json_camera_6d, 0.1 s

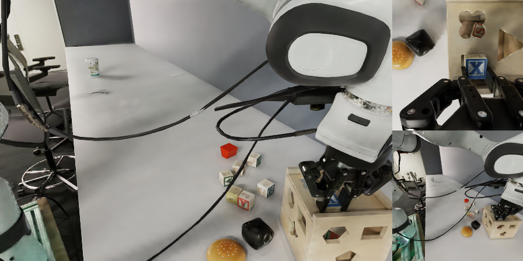R 226 120 443, 4 79 61, 100 -4 -2, 29. Camera 458, -4 -89 -45
{"arm": {"position": [0.226, 0.120, 0.443], "rotation": [-0.014, -0.608, 0.794, 0.999, -0.044, -0.016], "gripper": 0.029}}

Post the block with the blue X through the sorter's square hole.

{"arm": {"position": [0.226, 0.119, 0.443], "rotation": [-0.015, -0.608, 0.794, 0.999, -0.044, -0.015], "gripper": 0.006}}
